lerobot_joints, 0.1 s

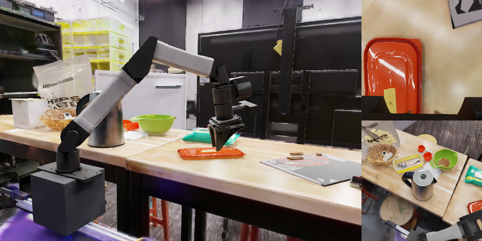R joints -49 133 118 -63 -6 3, 317 -337 52, 22 -10 -97, -77 -63 -11, 36. Camera -469 -600 252, 88 45 -14, 46 -89 2
{"j1.pos": -49.2, "j2.pos": 132.9, "j3.pos": 118.4, "j4.pos": -62.9, "j5.pos": -6.1, "j6.pos": 2.9, "grip.pos": 48}

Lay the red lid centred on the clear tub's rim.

{"j1.pos": -49.6, "j2.pos": 135.6, "j3.pos": 118.5, "j4.pos": -62.6, "j5.pos": -7.1, "j6.pos": 3.2, "grip.pos": 49}
